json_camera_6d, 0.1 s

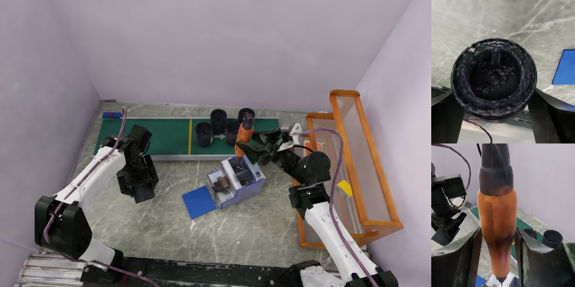R 86 -17 746, -78 -62 10, 58 -67 47, 37. L -256 155 918, -8 46 88, 92 -30 25, 69. Camera 985, 2 -54 -84
{"right": {"position": [0.086, -0.017, 0.746], "rotation": [0.222, -0.422, -0.879, 0.582, -0.666, 0.466], "gripper": 0.037}, "left": {"position": [-0.256, 0.155, 0.918], "rotation": [-0.382, -0.833, 0.400, 0.920, -0.304, 0.246], "gripper": 0.069}}

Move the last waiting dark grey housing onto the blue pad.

{"right": {"position": [0.086, -0.017, 0.746], "rotation": [0.222, -0.422, -0.879, 0.583, -0.665, 0.467], "gripper": 0.020}, "left": {"position": [-0.218, 0.186, 0.905], "rotation": [-0.427, -0.721, 0.546, 0.904, -0.355, 0.239], "gripper": 0.055}}
